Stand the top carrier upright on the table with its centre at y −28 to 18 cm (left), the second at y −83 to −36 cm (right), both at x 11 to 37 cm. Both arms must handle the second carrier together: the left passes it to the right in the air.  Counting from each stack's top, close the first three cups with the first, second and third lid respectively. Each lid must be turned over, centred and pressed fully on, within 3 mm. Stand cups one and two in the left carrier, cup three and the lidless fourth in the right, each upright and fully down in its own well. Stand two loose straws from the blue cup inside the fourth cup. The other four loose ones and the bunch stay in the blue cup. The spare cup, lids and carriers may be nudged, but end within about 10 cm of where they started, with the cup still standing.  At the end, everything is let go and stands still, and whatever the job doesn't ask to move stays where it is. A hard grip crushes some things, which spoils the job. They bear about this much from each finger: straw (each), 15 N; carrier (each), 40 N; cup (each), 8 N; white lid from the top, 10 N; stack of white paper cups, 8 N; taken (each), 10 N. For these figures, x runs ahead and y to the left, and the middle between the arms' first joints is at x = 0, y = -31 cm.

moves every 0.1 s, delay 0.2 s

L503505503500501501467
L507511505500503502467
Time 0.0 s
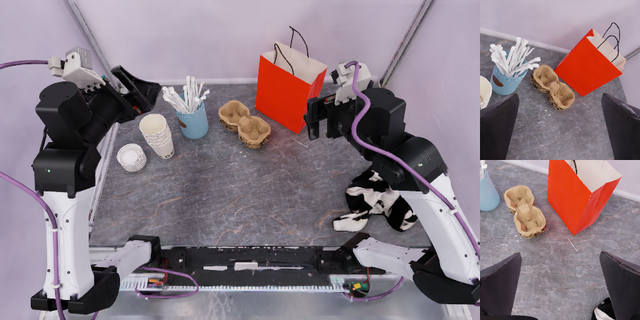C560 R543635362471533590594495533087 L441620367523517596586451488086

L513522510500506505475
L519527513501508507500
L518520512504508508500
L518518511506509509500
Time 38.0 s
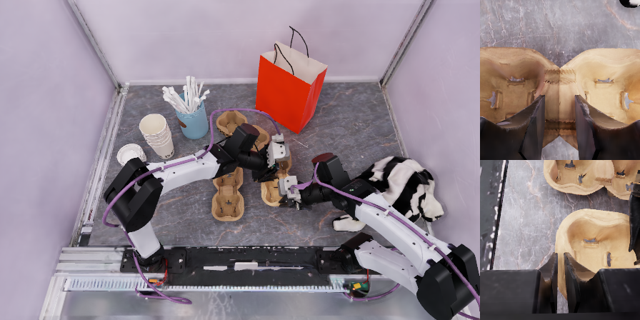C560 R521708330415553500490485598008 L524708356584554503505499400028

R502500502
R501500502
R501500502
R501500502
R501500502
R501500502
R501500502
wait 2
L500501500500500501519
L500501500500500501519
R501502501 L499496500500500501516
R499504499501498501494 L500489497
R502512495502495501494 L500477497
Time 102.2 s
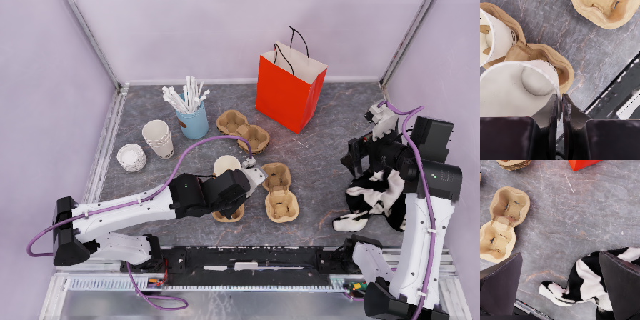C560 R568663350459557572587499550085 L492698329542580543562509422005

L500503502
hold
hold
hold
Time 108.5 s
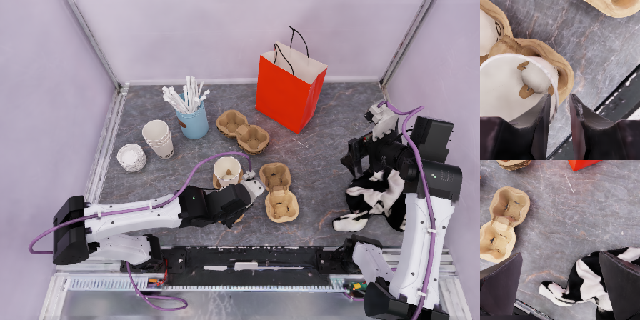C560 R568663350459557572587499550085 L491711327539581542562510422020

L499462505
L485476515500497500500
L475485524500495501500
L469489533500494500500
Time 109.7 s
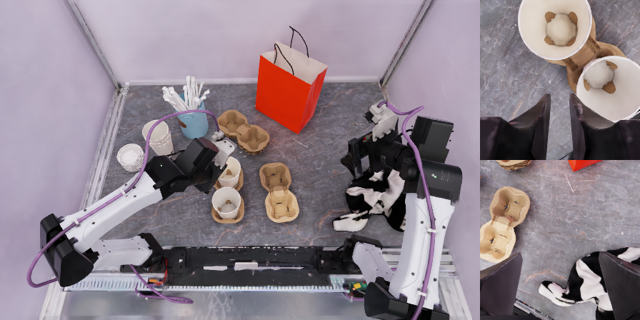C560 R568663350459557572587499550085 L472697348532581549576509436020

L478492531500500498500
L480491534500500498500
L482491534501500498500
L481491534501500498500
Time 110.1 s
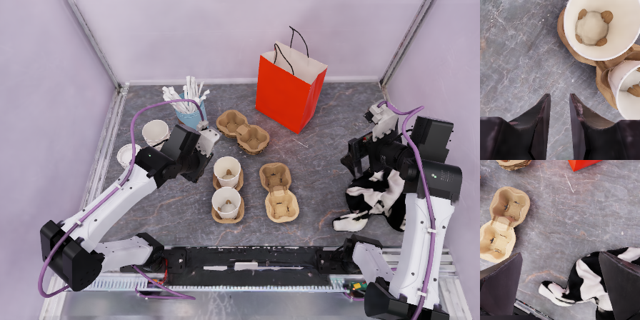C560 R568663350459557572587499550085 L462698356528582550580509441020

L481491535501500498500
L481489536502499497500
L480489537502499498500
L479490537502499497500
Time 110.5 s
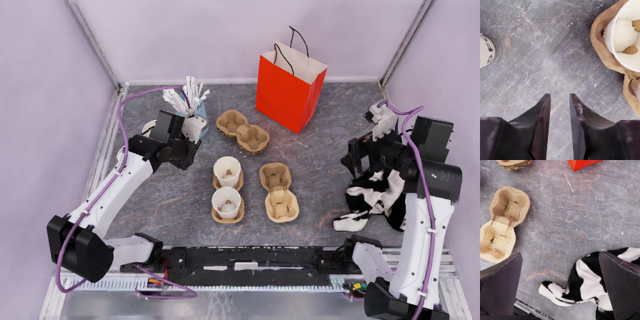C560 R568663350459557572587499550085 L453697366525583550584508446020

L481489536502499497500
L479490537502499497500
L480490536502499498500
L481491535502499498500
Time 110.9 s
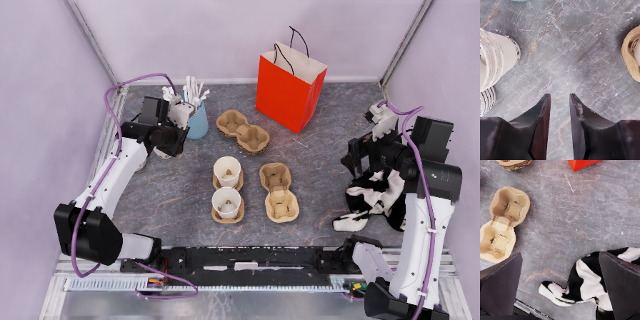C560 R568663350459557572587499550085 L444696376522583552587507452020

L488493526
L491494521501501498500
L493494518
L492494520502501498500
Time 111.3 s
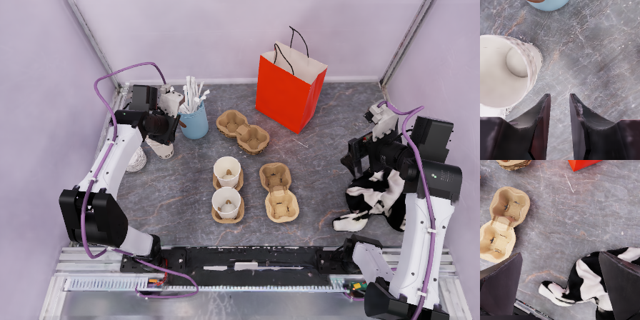C560 R568663350459557572587499550085 L438695384519583553589507456020

L492495518
L495496515501501498500
L496495515502501498500
L497494514502501498500
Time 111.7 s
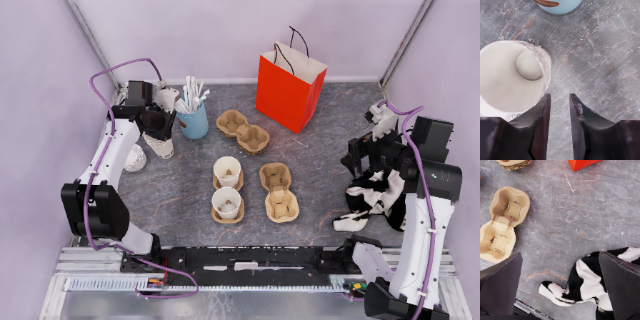C560 R568663350459557572587499550085 L434695388518583553590507458020

L497495513502501498500
L497496514502501498500
L498496513502501498500
L500497511502502498500
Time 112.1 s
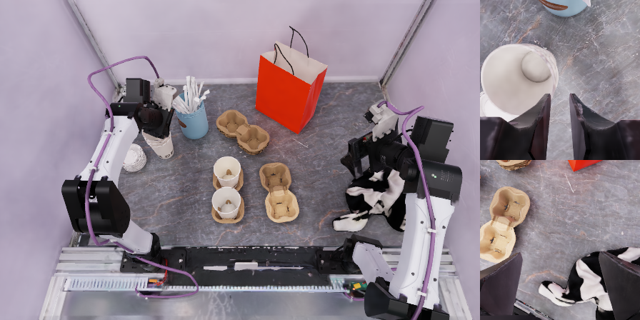C560 R568663350459557572587499550085 L433695390518583553591507459020

L501496510502502498500
L502495510502503498500
L502495510502502498500
L502494509502502498500
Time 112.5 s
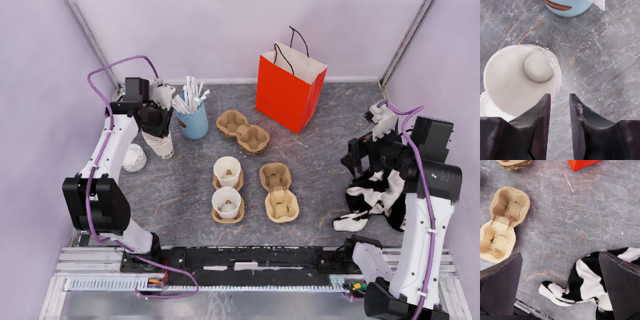C560 R568663350459557572587499550085 L432696391517583553591507460020

L502495508502502498500
L501495507502502498500
L501497504
L501499502
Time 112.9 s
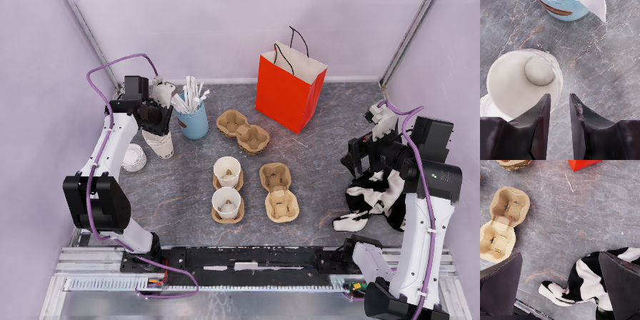C560 R568663350459557572587499550085 L432695392518582553591506459020

hold
hold
hold
hold
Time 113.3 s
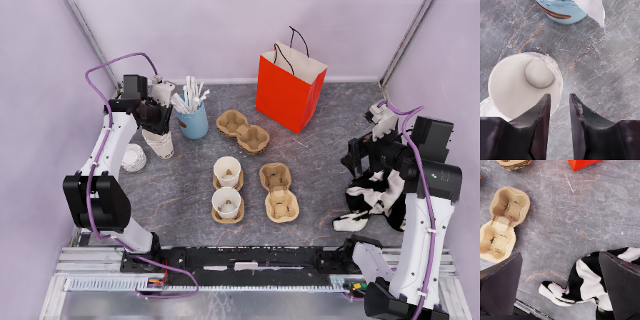C560 R568663350459557572587499550085 L432694393520582554590505458020

L500503501
L499506502
L499511502
L499516501
L498521499
L498521497
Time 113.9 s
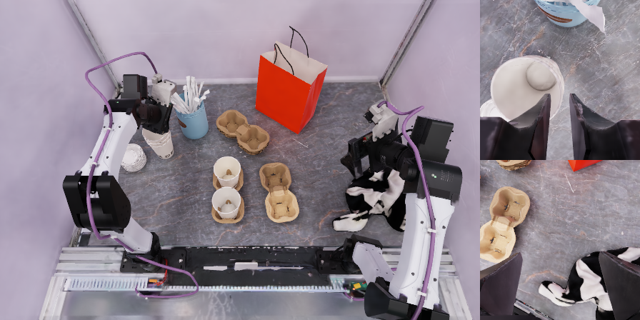C560 R568663350459557572587499550085 L432694394520581555590506458020

L498519498
L499517498
L499518498
L499518497
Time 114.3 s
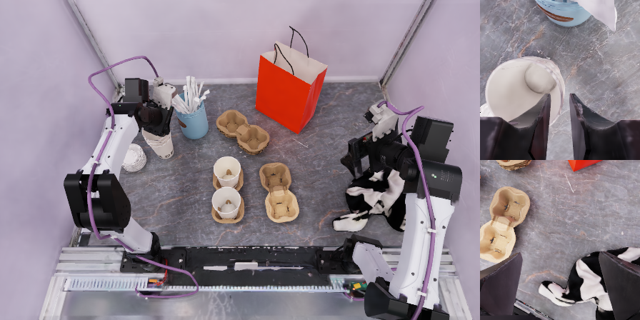C560 R568663350459557572587499550085 L432698394520581555590506458020

L499516497
L499514497
L499511497
L499511496
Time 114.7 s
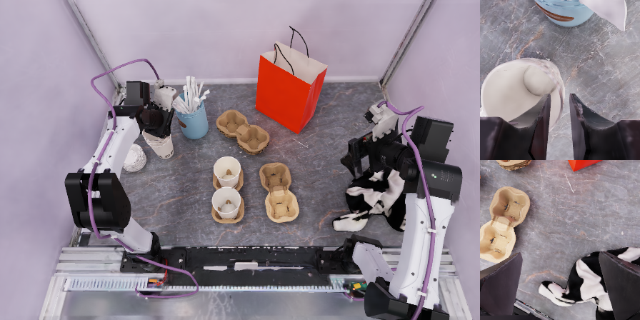C560 R568663350459557572587499550085 L432700394520581555590506458020

L499511496
L499511495
L499509496
L499505498
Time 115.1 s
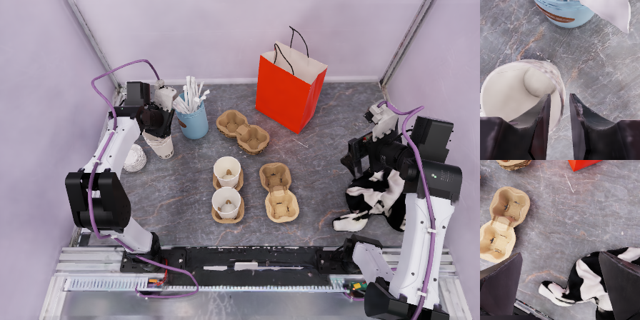C560 R568663350459557572587499550085 L432701394520581555590506458020

hold
hold
hold
hold
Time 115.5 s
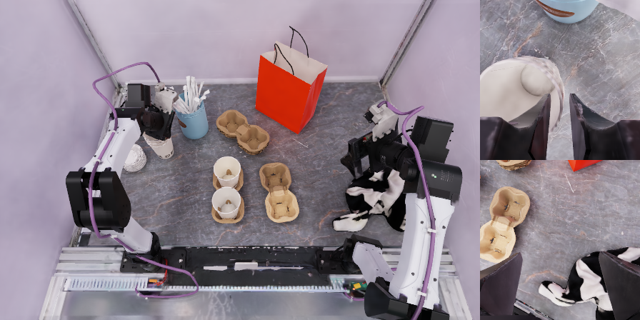C560 R568663350459557572587499550085 L432703393520582554591506458020

L500500499500500500486
L500500499500500500486
L500500499500500500491
hold
hold
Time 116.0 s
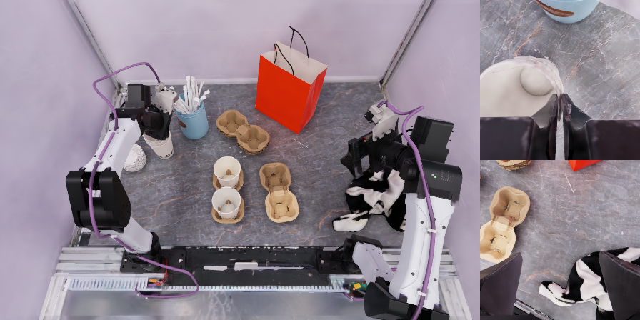C560 R568663350459557572587499550085 L432703393520582554590506458005

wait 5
L500497500
L500495500
L500489499
L500484499
L500476499
L500469500
L500460501
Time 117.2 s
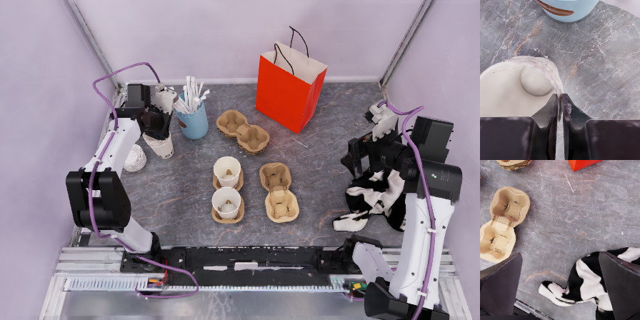C560 R568663350459557572587499550085 L432703393520582553590505458005

L500456500
L500451498
L501448496
L501451495
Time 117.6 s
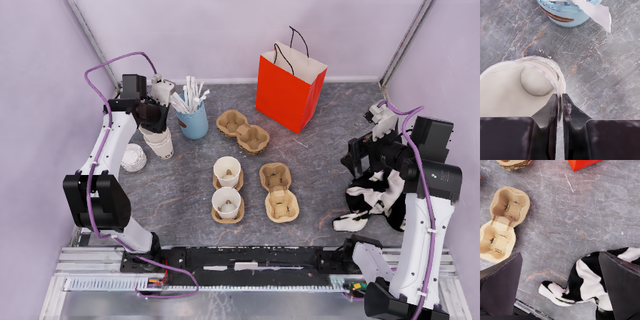C560 R568663350459557572587499550085 L432692394520581555590506458005

L501456493496500500500
L501470492495500500500
L501481491494500500500
L501492491495500500500
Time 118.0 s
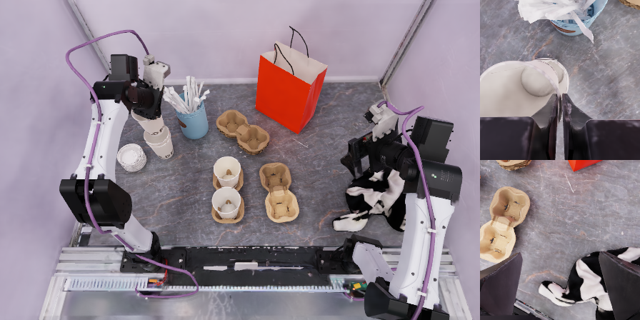C560 R568663350459557572587499550085 L431676395520579558590508458005

L501497493496500500500
L501498496
L501496498
L501496499
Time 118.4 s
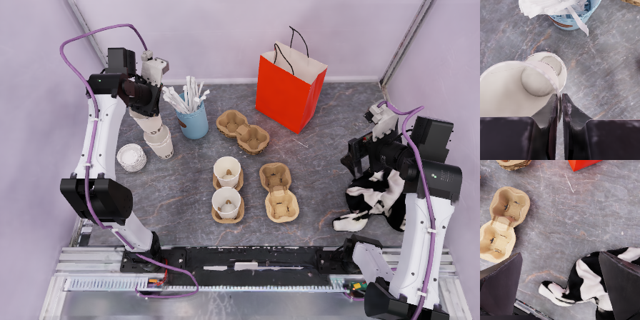C560 R568663350459557572587499550085 L431673393520581555590506458005

L501495500
L501495500
L501496501
hold
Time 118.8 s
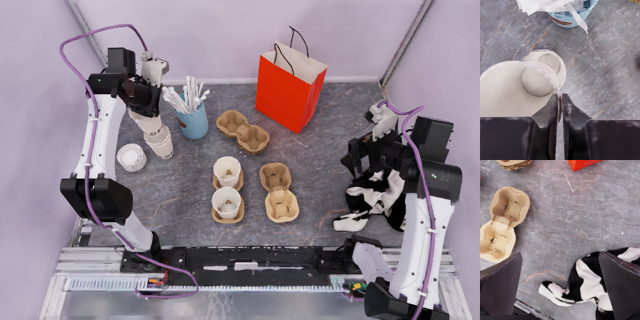C560 R568663350459557572587499550085 L431673393520582554590506458005

hold
hold
hold
hold
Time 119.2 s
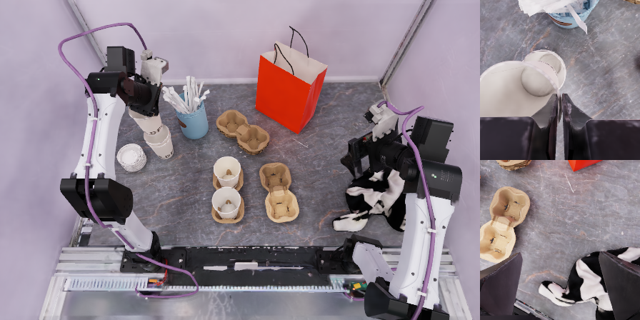C560 R568663350459557572587499550085 L431672393520582554590506458005

hold
L505498496500501500500
L510496491500502500500
L520492481500505500500
L529488472501506500500
L528486469501506501500
L528485464501505501500
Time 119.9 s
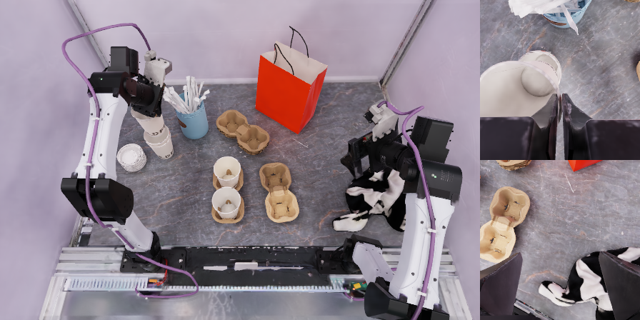C560 R568663350459557572587499550085 L435672392522582553589505455005

L526488463501504501500
L525493464499504501500
L527496463499504501500
L527495464499504501500
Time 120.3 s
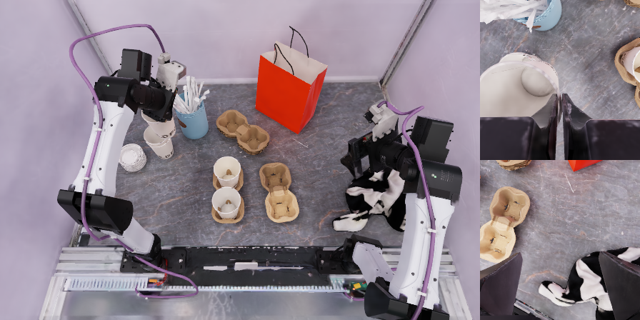C560 R568663350459557572587499550085 L445667383527581553584507447005

L525497466499503501500
L526497466499503501500
L527499466499503501500
L525501468499503501500
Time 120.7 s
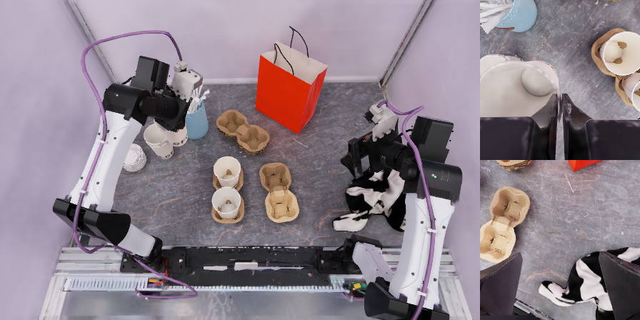C560 R568663350459557572587499550085 L456665374531581551579508440005

L526502468499503501500
L525503469499502501500
L524504471500502501500
L526506472500502501500
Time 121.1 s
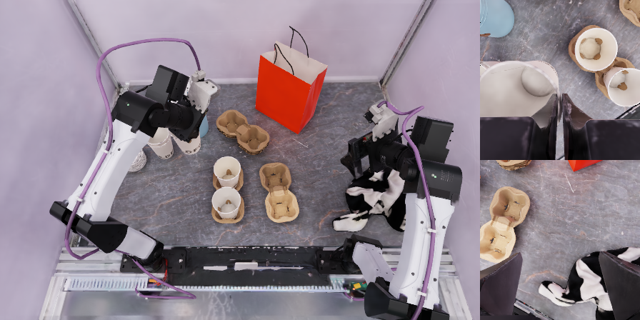C560 R568663350459557572587499550085 L467664365535581548574508433005

L526508473500502501500
L526507476501501500500
L528509478502501500500
L530510481503501499500
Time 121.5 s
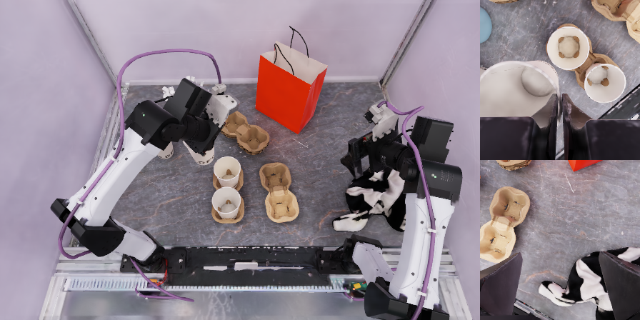C560 R568663350459557572587499550085 L477665356538582543568507427005

L531509483503501499500
L533512484503502499500
L535514486503502499500
L537520487502502500500
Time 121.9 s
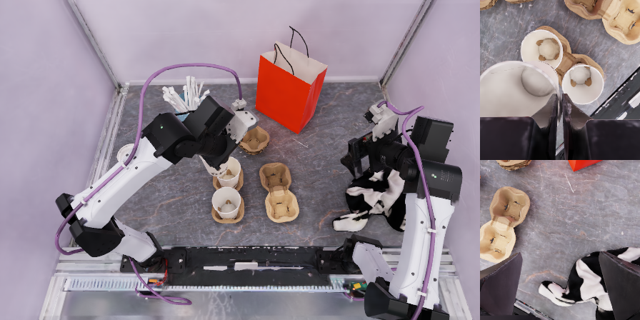C560 R568663350459557572587499550085 L487668347540582541562508422005

L539523488502502500500
L539524489502501499500
L538522490503501499500
L538522490503502499500
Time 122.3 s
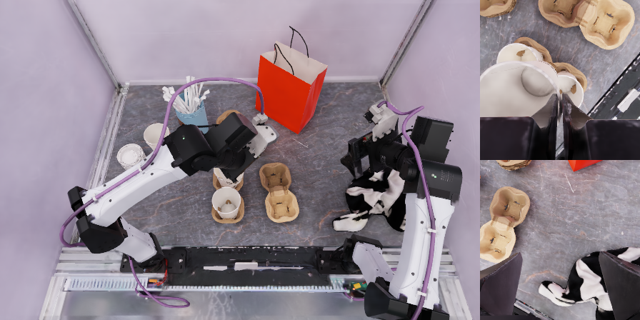C560 R568663350459557572587499550085 L498672341543582538556509418005

L539523490503502499500
L537524490503502499500
L537526490503502499500
L537526490503502498500
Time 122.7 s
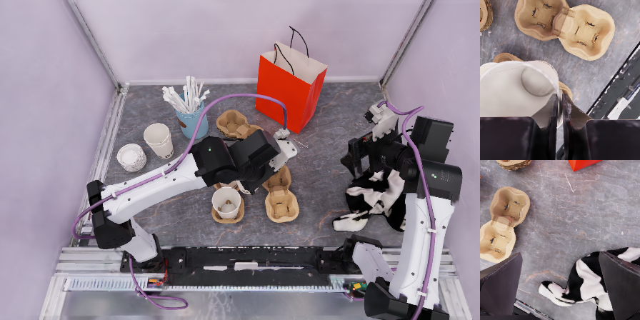C560 R568663350459557572587499550085 L510678336545582535551509414005

L537525491502502498500
L538526491502502498500
L537526491502502498500
L535523491503502498500
